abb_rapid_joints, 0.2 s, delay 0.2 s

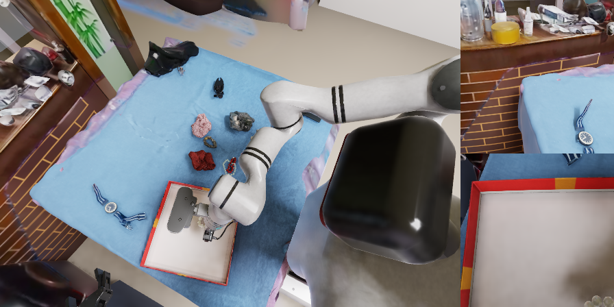R joints 80 123 -127 -72 -131 -84 247, 278 104 80, 16 17 -97, 31 -95 -12, 9. L joints -11 -113 45 114 130 89 -151, 427 332 231, 79 -20 -57, -24 -97 1, 64. Camera 198 121 756, 18 -36 -92, -89 -46 0
T_ROB_R: MoveAbsJ [80.0,123.4,-127.5,-72.0,-131.1,-83.6,247.3], vmax, fine, tool0;
T_ROB_R: g_MoveTo 9.5;
T_ROB_L: MoveAbsJ [-10.6,-113.1,45.0,113.9,130.5,89.1,-151.2], vmax, fine, tool0;
T_ROB_L: g_MoveTo 64.2;

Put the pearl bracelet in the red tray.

T_ROB_R: MoveAbsJ [85.7,126.1,-132.3,-63.2,-126.2,-74.0,243.9], vmax, fine, tool0;
T_ROB_R: g_MoveTo 2.4;
